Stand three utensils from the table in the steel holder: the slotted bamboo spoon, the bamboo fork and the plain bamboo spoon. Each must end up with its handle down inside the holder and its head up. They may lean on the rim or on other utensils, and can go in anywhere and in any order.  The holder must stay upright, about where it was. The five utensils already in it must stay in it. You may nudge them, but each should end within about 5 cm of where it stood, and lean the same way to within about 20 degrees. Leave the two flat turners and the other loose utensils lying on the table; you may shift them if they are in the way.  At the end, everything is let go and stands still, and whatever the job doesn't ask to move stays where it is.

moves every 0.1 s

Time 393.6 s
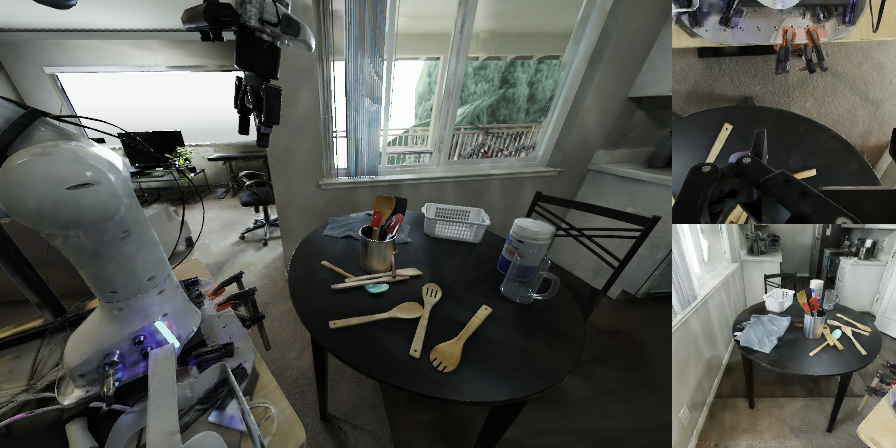C528 R459515365473596500437482576088e378450301

R506509501496501501460
R512518501493503502460
R524536502487506503463
R535550503482508503474
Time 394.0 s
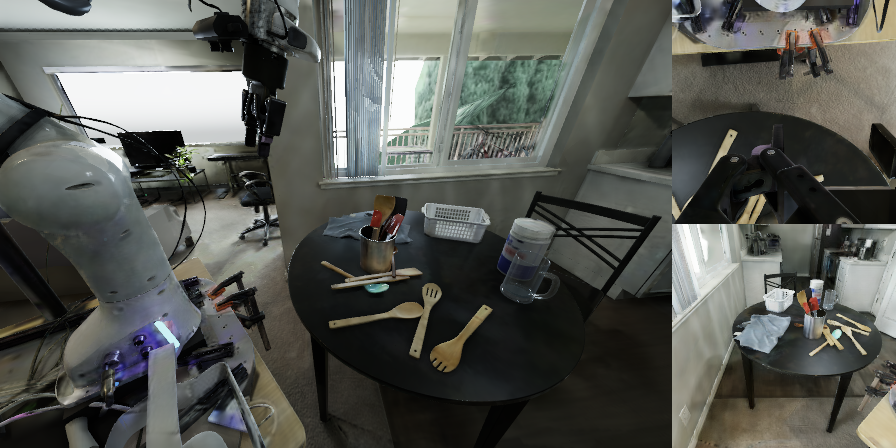C528 R462520366471596496440485578059e382447304

R546563504479509504484
R552570504478510505494
R558573504479511505500
R562571503481511505500
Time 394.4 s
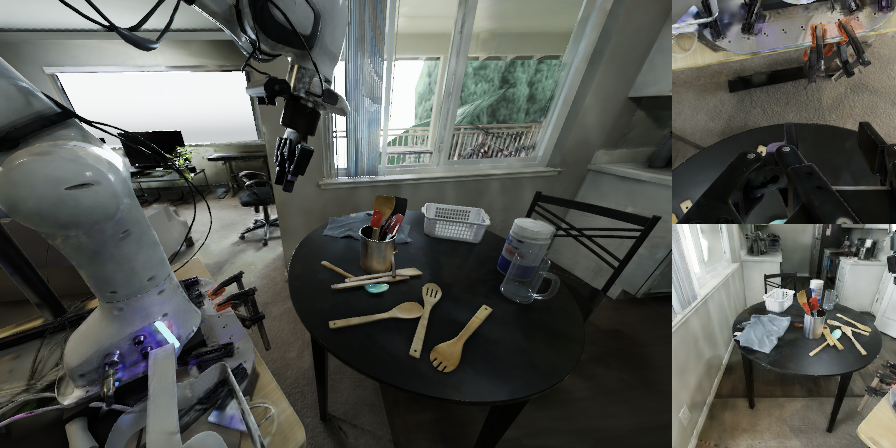C528 R473541367466592482448498585048e400441320

R565569503484511504500
R567568503487511504500
R568568502489511504500
R568569502491511503500
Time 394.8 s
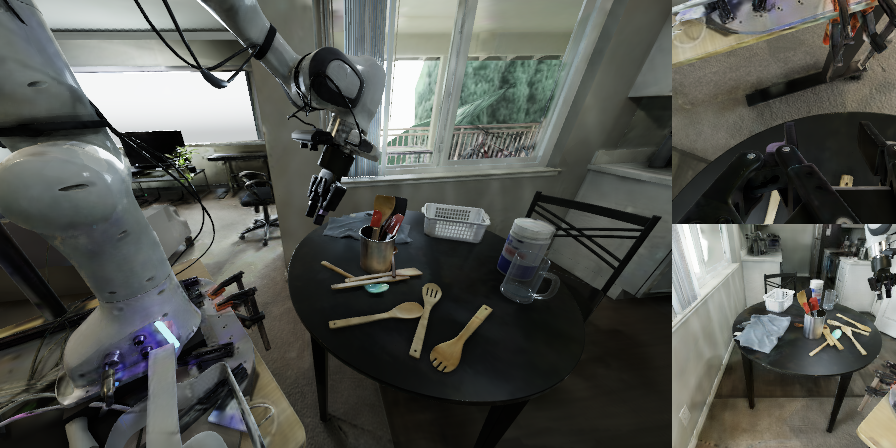C528 R487559368460588475455505589048e420441336

R567570503494511503500
R566571506496511503500
R565572507499511503500
R565572507501511502500
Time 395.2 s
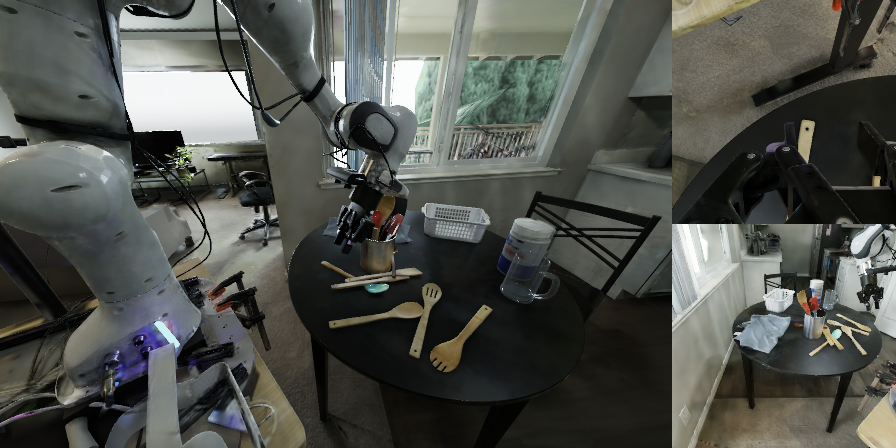C528 R505582367455586474465510593048e444453352

R564574507503510502500
R563574506504509502500
R561576506506508501500
R560577507507507501500
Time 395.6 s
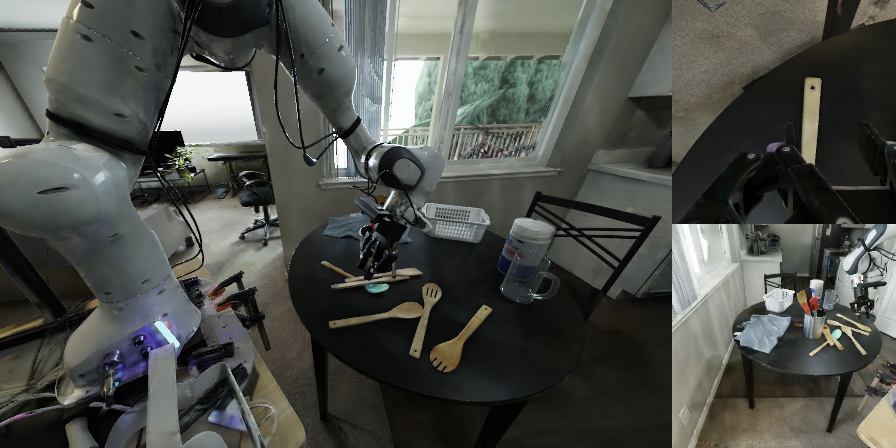C528 R520603368452586480474508596048e461469358

R553574507507506501500
R547571508507505500500
R538562509507504500500
R531553509506503500500
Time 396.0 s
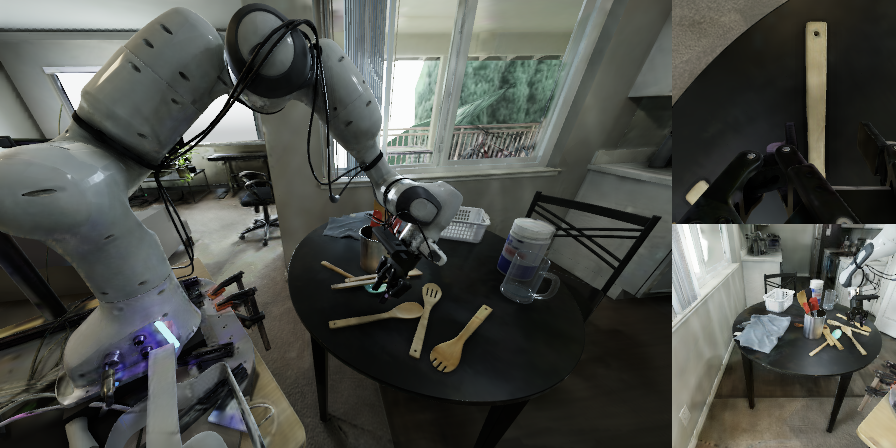C528 R529621367451586485478505598048e473485360

R523539509505502500500
R518528509505501499500
R515516509504501499500
R512507508504500499500
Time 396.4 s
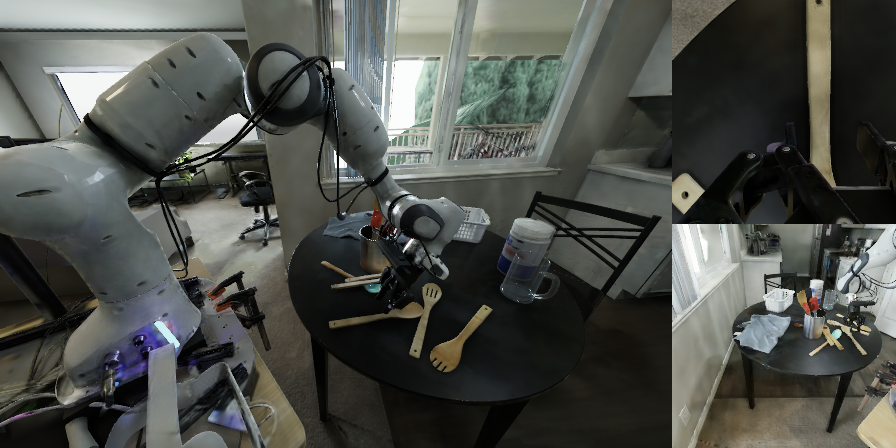C528 R533632368450586487479503598048e477495360

R510502507504501499500
R509500506504501499500
R507500505504501500500
R507500505504501500500
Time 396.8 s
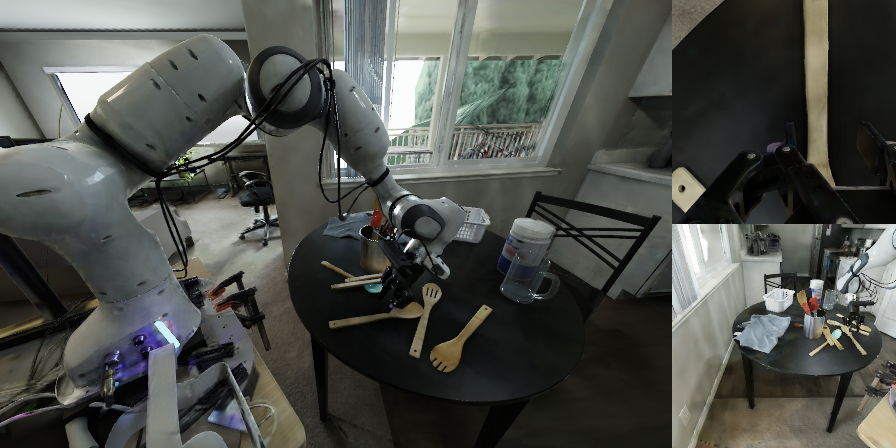C528 R534632369451586488480502598048e477496360

R505500504503501500500
R503501502
hold
hold
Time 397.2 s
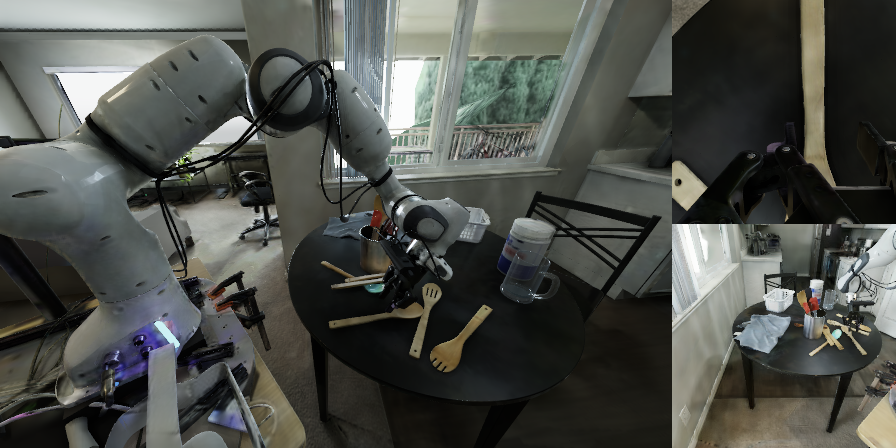C528 R535633370451587490480500598048e478496359

hold
hold
hold
R499498499
R499498499
R499498499
R499498499
R499498499
R499498499
R499498499
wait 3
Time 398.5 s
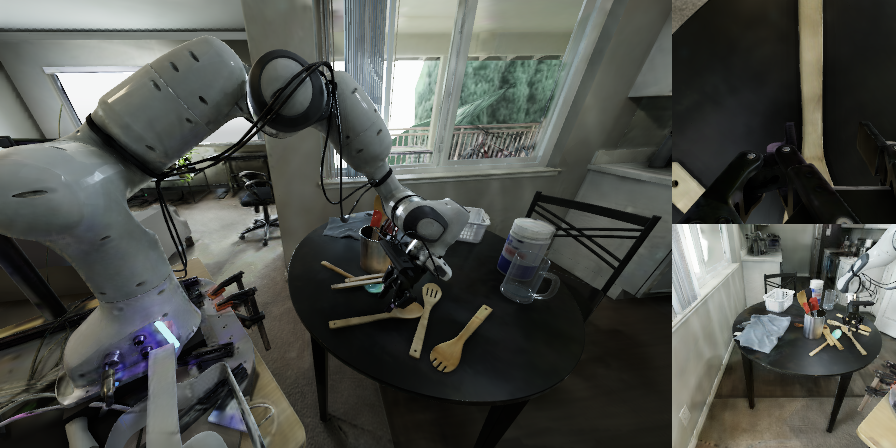C528 R535633370451586490480500598048e478497359

R502511498
R503523497
R504528496
R505530496
R506526497
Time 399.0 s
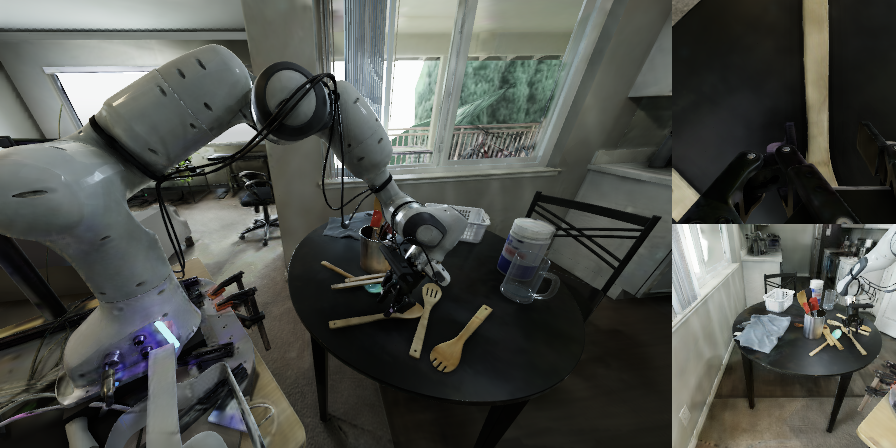C528 R534638369450586489480500598048e479500359

R507521499
R508517500
R507514500
R507513500
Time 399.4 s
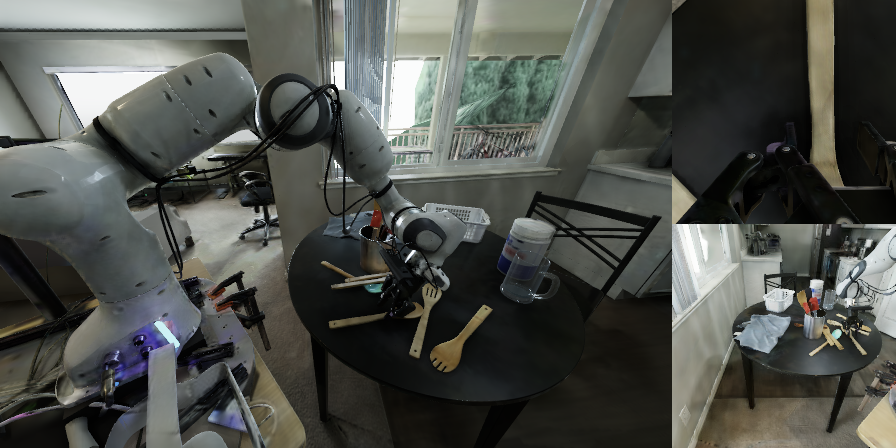C528 R535641369449586489480501598048e480503359

R506513500
R506513500
R506514500
R506514501
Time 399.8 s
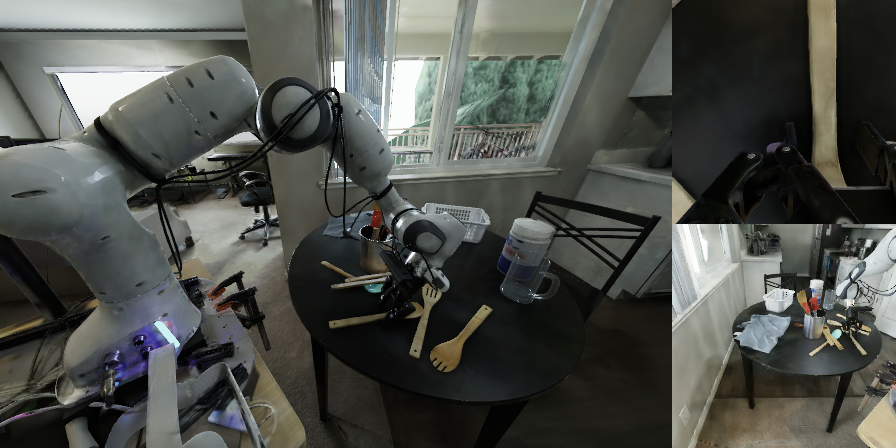C528 R535642369449585489480501598048e480504359

R506514501
R506514501501501498492
R506514501501501498492
R506513501501501497484
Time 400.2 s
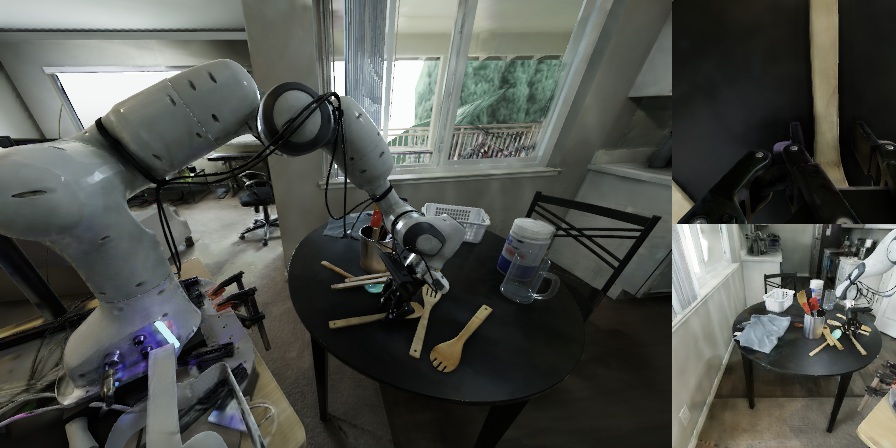C528 R535643369449585489479501598040e480506359

R506513501501501497490
R506512501501501497463
R506512501501501497471
R506512501501501497474
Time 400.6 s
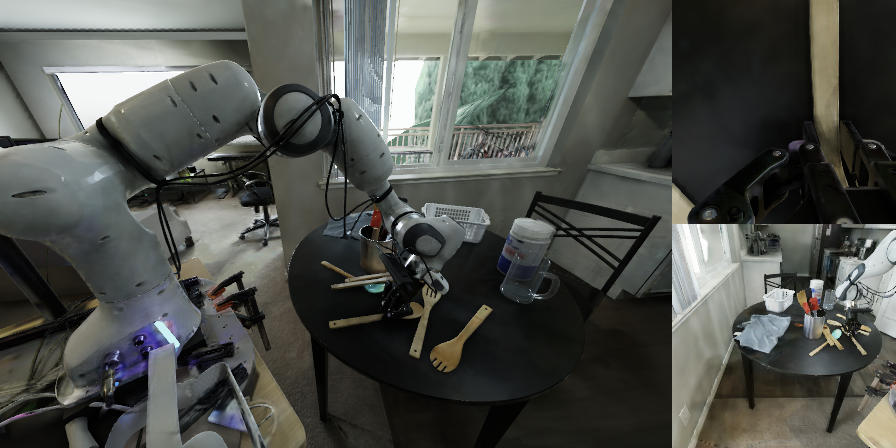C528 R535644369449585488479501598022e481506359

R506512501501501498479
R506500501501501498479
R506488501501501498479
R505468501
R503449501
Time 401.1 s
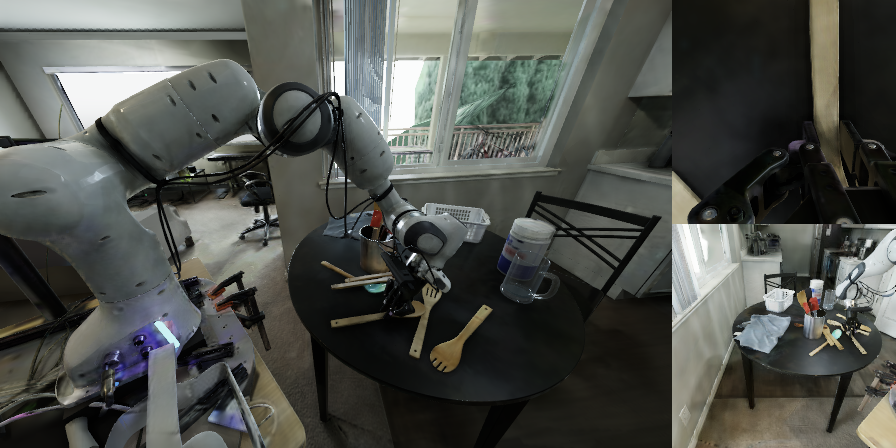C528 R537641369451586489480501598022e480504359

R500437500
R494433498
R489443497
R486457495
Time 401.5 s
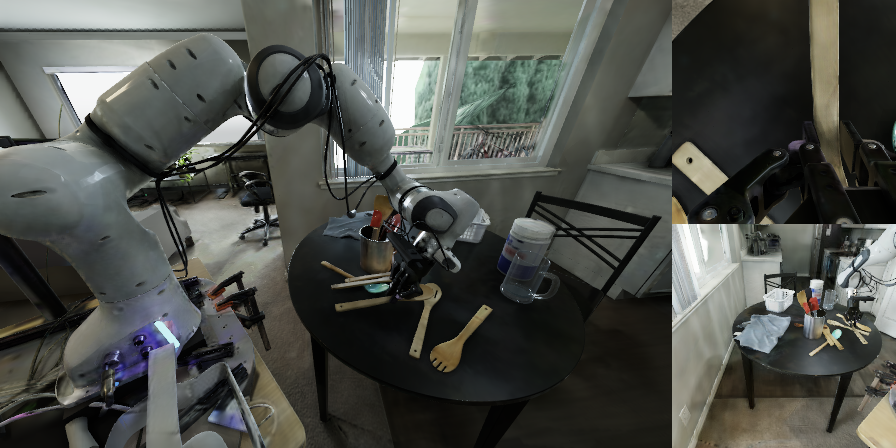C528 R540625370452587491481499598022e478495358

R485474494
R485486494
R486493494
R488495494
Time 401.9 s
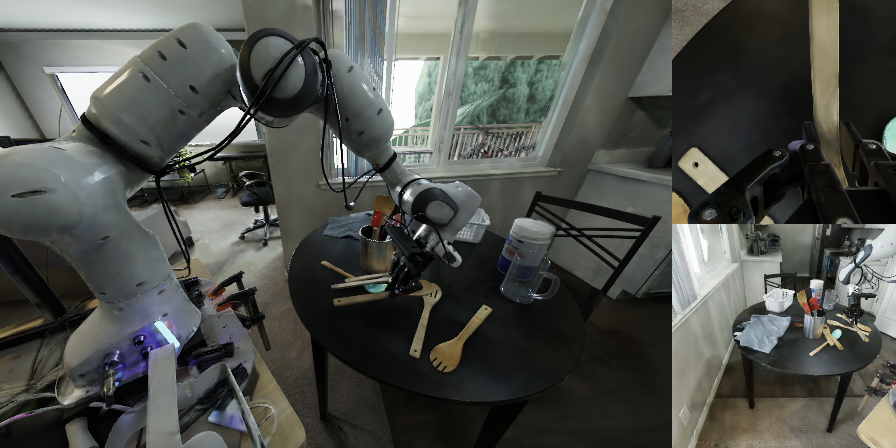C528 R538622370451587492481499598022e477491357

R489494495
R492493496
R495494496
R498495497
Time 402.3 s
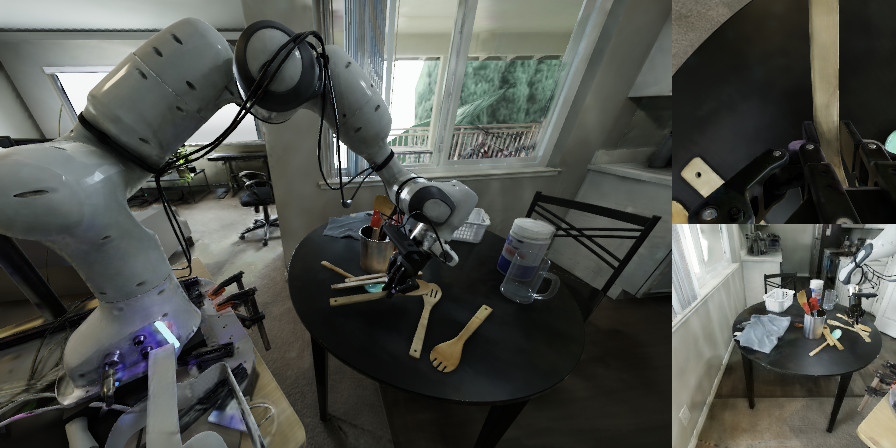C528 R536621369450586490480500598022e476489358

R500498498
hold
R502503500
R502504500
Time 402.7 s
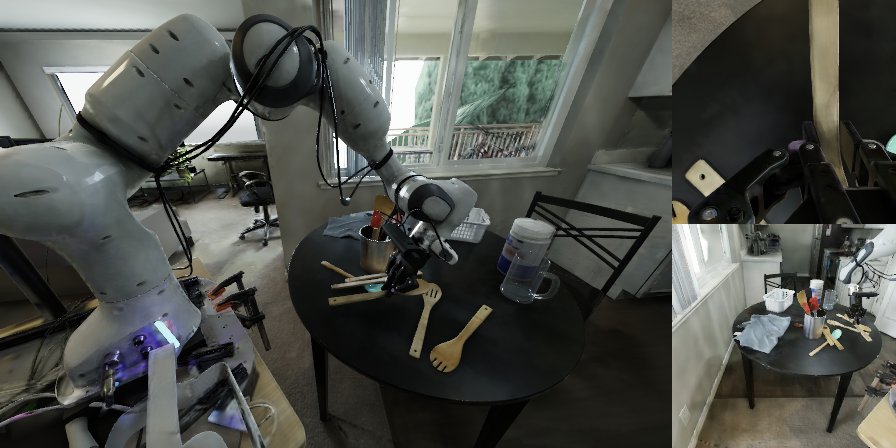C528 R535619369450586490480500598022e475488358

R503504501
R503503501
R503503501
R503503501
R502503501
R502503501
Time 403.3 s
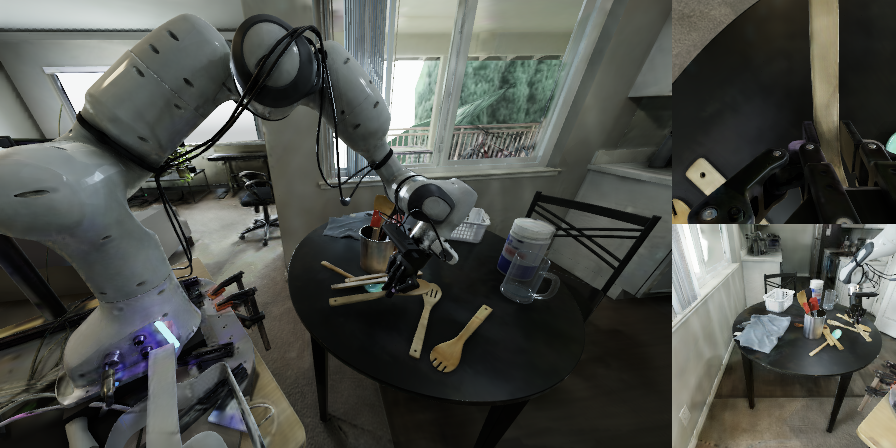C528 R536620369451586490480501598022e475488358

R501503501
R501503501
R501502501
R501501501
R502500501
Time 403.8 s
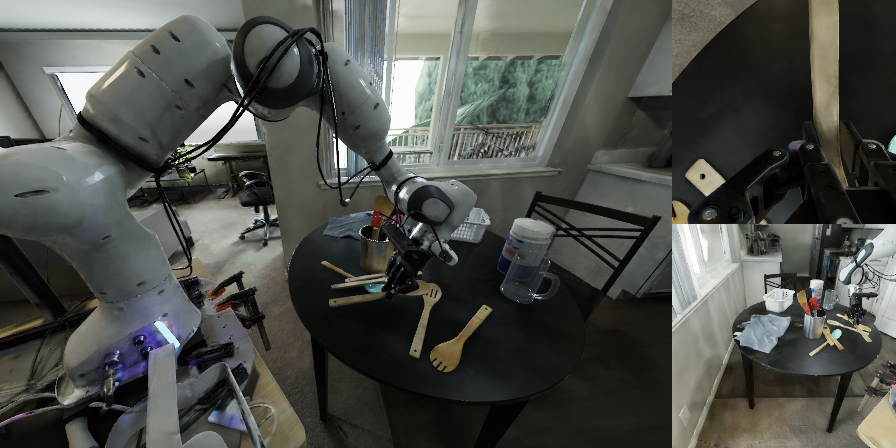C528 R536620369451586489480501598022e475488358

R502500501
R502500501
R502500501
hold
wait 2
